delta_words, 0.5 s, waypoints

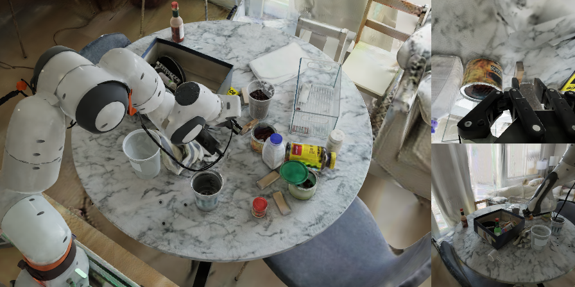R 65 1185 912, 40 85 34, -65 0 76, 27. Camera 1266, 0 82 58, 100 0 0

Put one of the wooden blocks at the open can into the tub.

R right 26 down 34 away 20 tipaway 3 tipright 4 open 5
